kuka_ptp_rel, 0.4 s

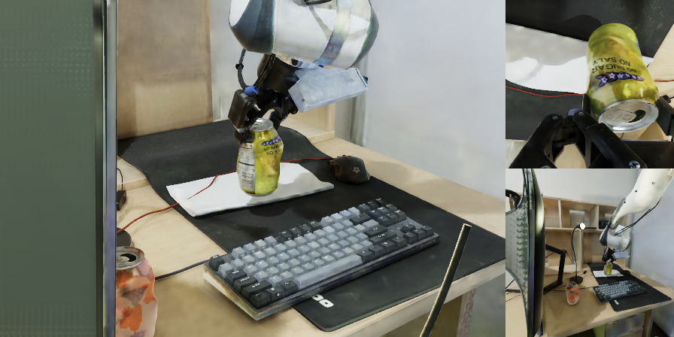R joints 30 23 -15 -124 40 175 -34, 658 131 158, 47 10 -87, -20 98 0, 66. Camera -197 609 484, 81 -45 -37, -48 -87 0

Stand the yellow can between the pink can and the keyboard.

PTP_REL {A1 2.02, A2 -4.52, A3 3.45, A4 -7.11, A5 0.49, A6 3.90, A7 0.32}
GRIP(65.9)
